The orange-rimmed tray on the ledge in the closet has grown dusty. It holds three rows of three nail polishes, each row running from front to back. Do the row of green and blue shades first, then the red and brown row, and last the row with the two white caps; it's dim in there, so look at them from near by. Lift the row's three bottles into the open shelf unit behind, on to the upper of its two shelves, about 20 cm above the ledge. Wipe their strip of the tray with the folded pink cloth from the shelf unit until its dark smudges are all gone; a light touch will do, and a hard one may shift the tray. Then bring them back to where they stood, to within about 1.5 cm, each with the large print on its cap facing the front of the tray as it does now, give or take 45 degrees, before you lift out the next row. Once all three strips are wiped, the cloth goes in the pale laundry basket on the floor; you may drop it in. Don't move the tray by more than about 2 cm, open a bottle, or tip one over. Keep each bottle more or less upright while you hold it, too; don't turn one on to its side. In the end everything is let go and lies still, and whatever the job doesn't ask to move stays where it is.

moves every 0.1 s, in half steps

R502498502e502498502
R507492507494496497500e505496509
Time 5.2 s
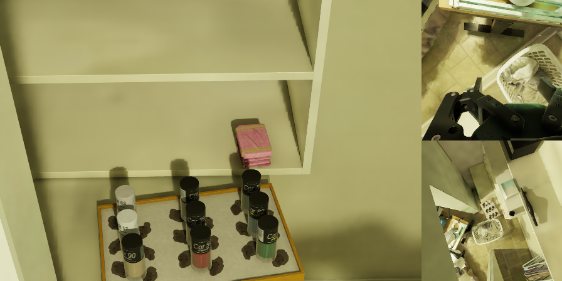C539 R604704268487599494421493561087e515613206

R514482516489490492500e511490520
R524468530482484487500e518484533
R534452545474476482500e528478548
R540440564469470480500e538474564
R537432586463464477500e546470577
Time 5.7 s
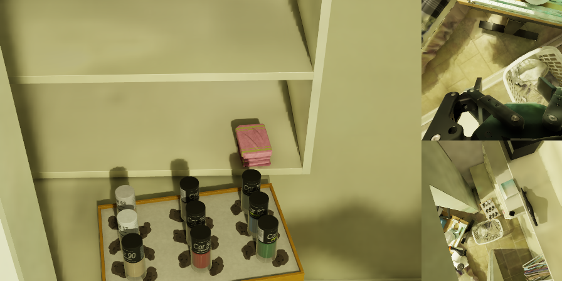C539 R607698275499599483414508550087e517611211

R531426611459458476500e554470588
R519424640457452474500e561472599
R501422672459448472500e566474606
R478424701463444473500e569480613
R451428723467440473500e573486617
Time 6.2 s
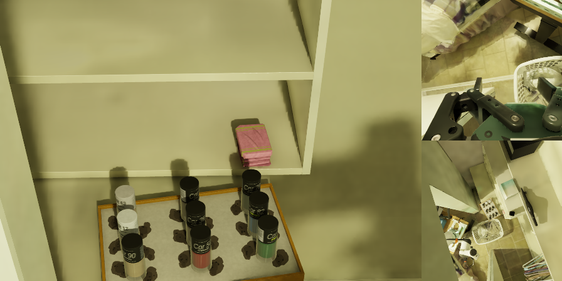C539 R606685304528590466407534512087e524608226

R418430741473438474500e574494619
R385432751481436477500e576500622
R413450680489456488500e562502591
R389448678495456491500e562508589
R364438681503452496500e562514591
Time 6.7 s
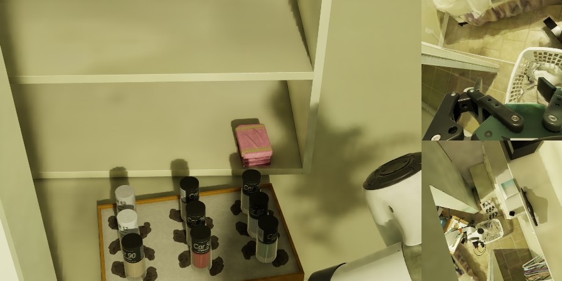C539 R585675343552582475415546473087e532607243

R317420699508444499500e565520602
R355436646508460501500e551518582
R342422634513462508500e553522582
R337402625518462515500e559526583
R320370622527460526500e569532588
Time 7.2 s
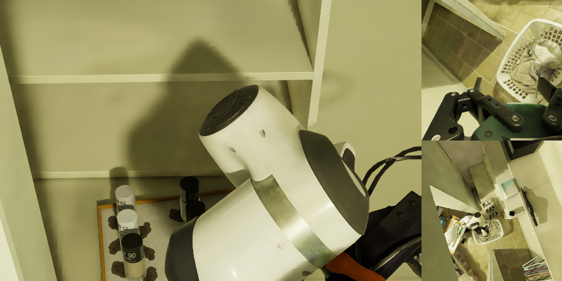C539 R550661371556583501429549450087e539610255

R320342604531462537500e571536586
R348324580534468547500e571540583
R391316558533476555500e572542577
R438320540530484563500e573544573
R482330526525490566500e571546568
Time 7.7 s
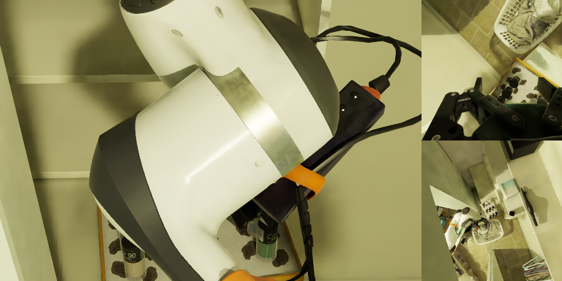C539 R522627384532589532430545445087e549615266

R520348517521496569500e566546562
R551370509517500569500e561544553
R572394506511502568500e554540546
R585418502507504564500e545536539
R587440500502506557500e536532531
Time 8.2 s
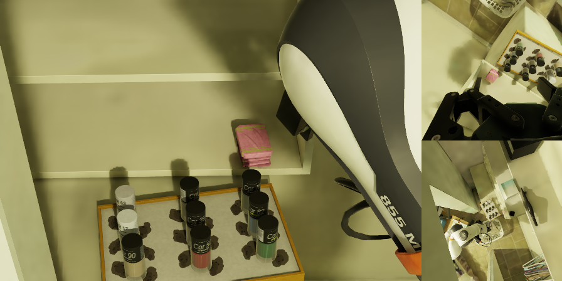C539 R533603386495590543417520448087e560622273

R581458499499506548500e529528526
R571472498498506540500e519522521
R551482497498506532500e512516516
R529490496497504522500e504510513
R511496495496504512500e495504507
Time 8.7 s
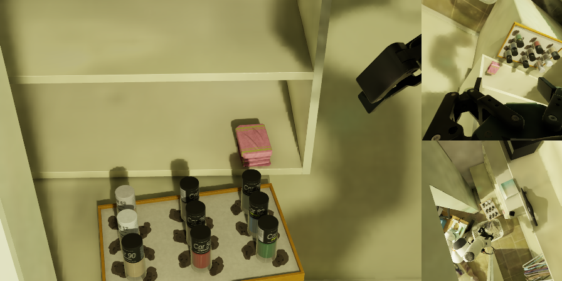C539 R546599387476586545414502449087e565626276

R501498494497504506500
R497498494
R497496492e488496502
R499498494
R501500494
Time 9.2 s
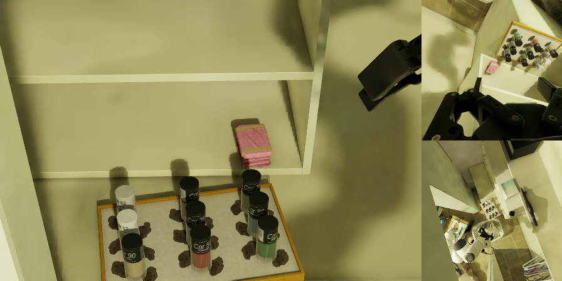C539 R545598387475586544413500450087e566626277

R501502496
hold
Re490496501
Re490496501
Re490496501
R494510501504502501500e544512488
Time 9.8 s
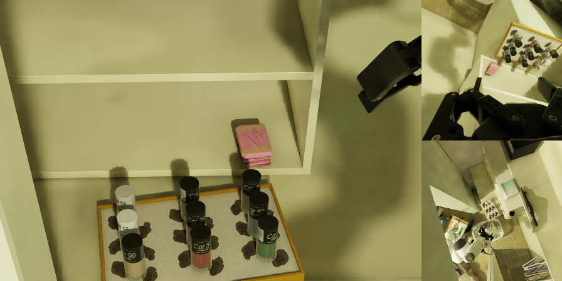C539 R545599386475586544413500451087e567627276

R486522502508504503500e584528477
R473542506518508504491
R475542507520506505491
R463564503525508508494
R468556500521506507500
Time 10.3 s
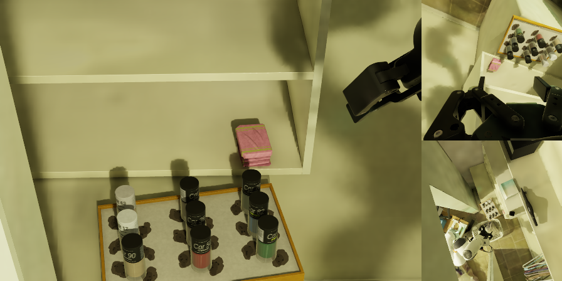C539 R542604388476582551410500456078e581632273

R458568498527508508493
R450574499533512509492
R448574497533512509493
R443582492537512511493
R441584490539512513493
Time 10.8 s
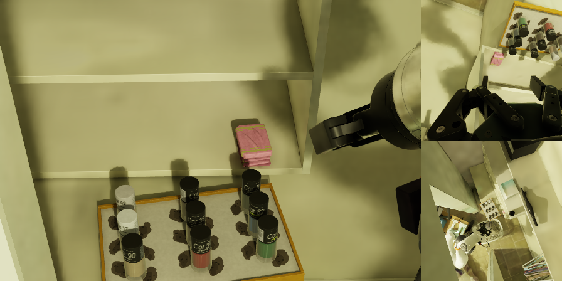C539 R536616391478572566406503466066e597644267

R445578486537510513495
R444584484537510513493
R441586486537510513493
R445580486533508513495
R443584486533508513493
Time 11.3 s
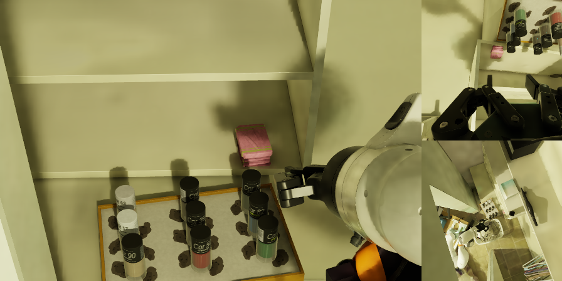C539 R527629392481555582403503476055e607656262

R447584489531508512493
R449584489531508510495
R460562484521504509500
R470556484515500506500
R480546487511498506500
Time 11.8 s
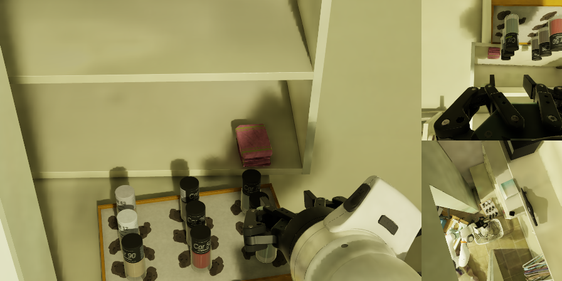C539 R521641393485543589402501482049e610662261

R483544492510498503500
R483544492508498503500
R483538492506498503500
R483530490506496503500
R485524490506496503500
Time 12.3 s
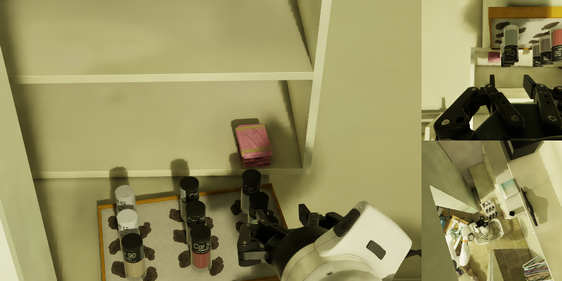C539 R520648394486540591401501484049e611664261

R487524490504496503500e505490478
R487524490504496501500e505488478
R489526490504496501500
R489524488
R490518486
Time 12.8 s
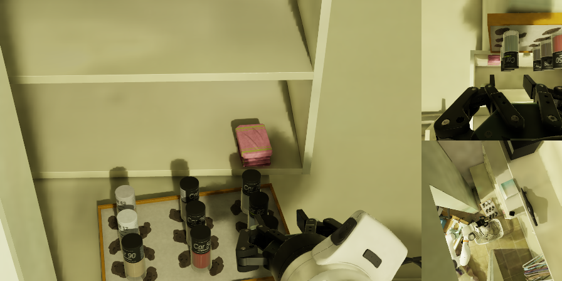C539 R520651395486539591401500485049e612665260

R490512486
R490508486
R488508486
R488508486
R492508487
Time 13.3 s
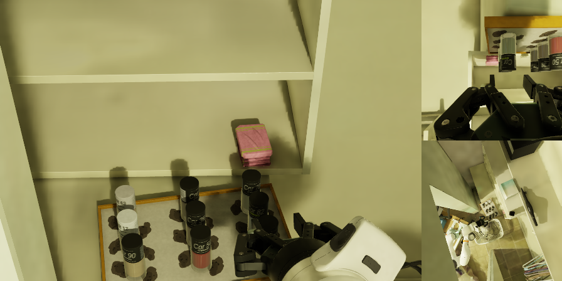C539 R518652394484538591401499483049e612665260

R497506492
R499502496
hold
R498498502
R497498504
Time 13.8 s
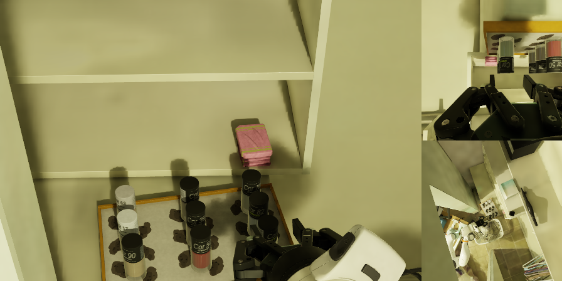C539 R518653392484538591402500483049e612664258

R499498504
R501498504
R503498505
R503498505
R502498502
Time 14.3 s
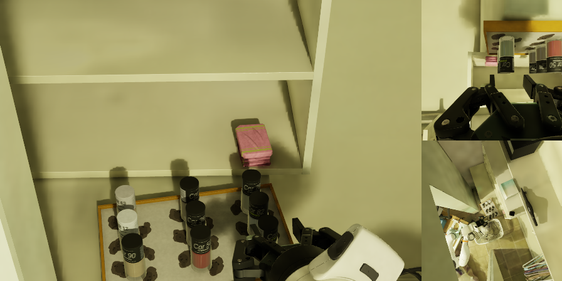C539 R518653393485538591401500483049e612663258

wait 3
R497506510
R493514519502498500500
R489526535506498501500
R486534546508498503500
R484534544508498503500
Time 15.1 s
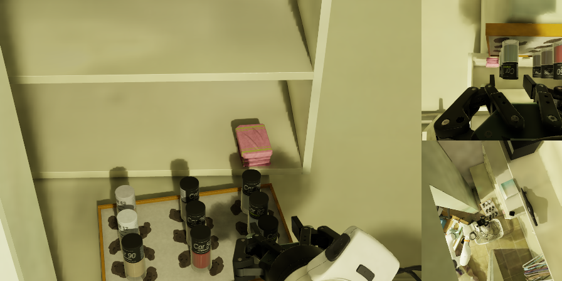C539 R518657397485535592401501483049e612664260

R482528540505498505500
R485514524503498505500e493512523
R488504513e496508514
R491498505
R494498503
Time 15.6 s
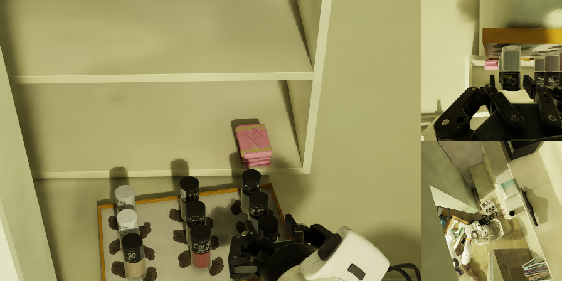C539 R517660401484533593402501482049e611665263

R494500501502500502460
R494500501502500502460
R492502501502500502460
R492502501500498502463
R496502499500498500472
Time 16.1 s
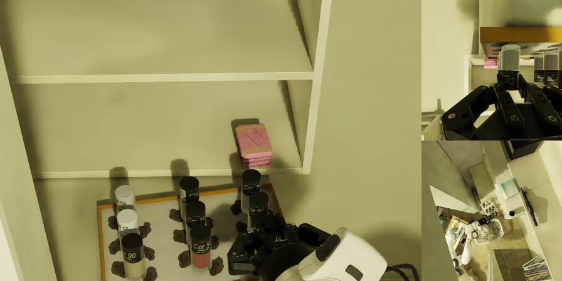C539 R516659401484532593402500483027e610665263

R498502500500500500473
R500502500500500500473
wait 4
R500486498
R501470494
R501436490
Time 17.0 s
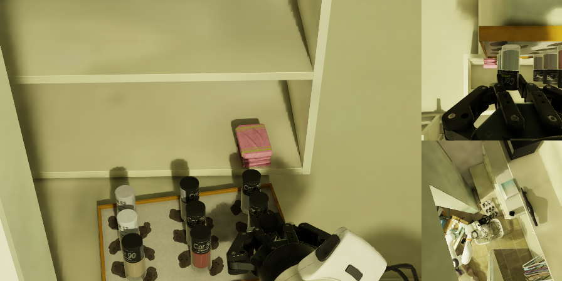C539 R516658401483532593402500482027e610665264

R504404486
R504372486
R505356491497500495490
R496352512495502491490
R487354535495502491490
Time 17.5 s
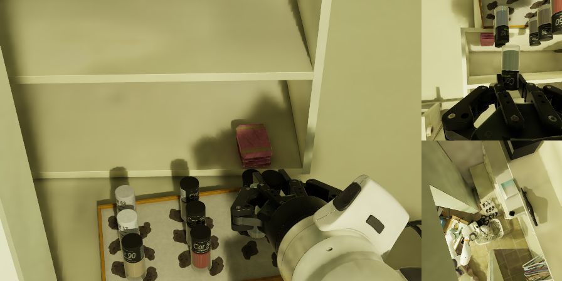C539 R516635400480530593402496480027e608661265

R473368567495500489490
R463380590495500489490
R459388607495500489490
R458394615497500492490
R467408610497500492490
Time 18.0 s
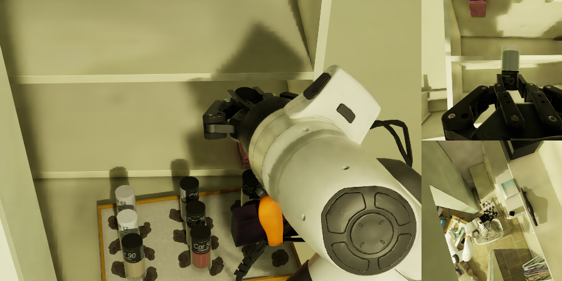C539 R508616415478530593403497478027e594653280

R474422601497500492490
R483430593497500492490
R487446593497502492490
R489458595497502492490
R490468589497502494490
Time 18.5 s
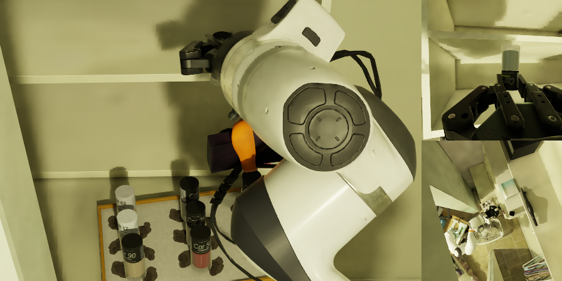C539 R502608433478531592403498477027e576650292

R489478591497500494490
R492484590
R495490582
R498496570
R500500559
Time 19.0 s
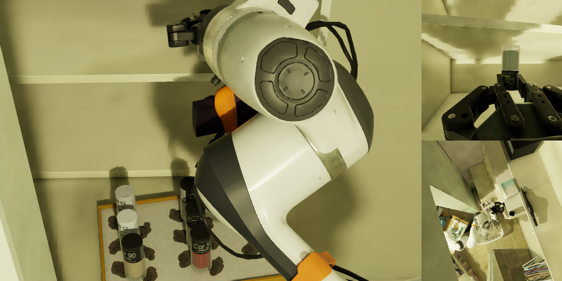C539 R498609447478532592403498478027e560651300

R504504547
R507506539
R506506531
R507504523
R505508519
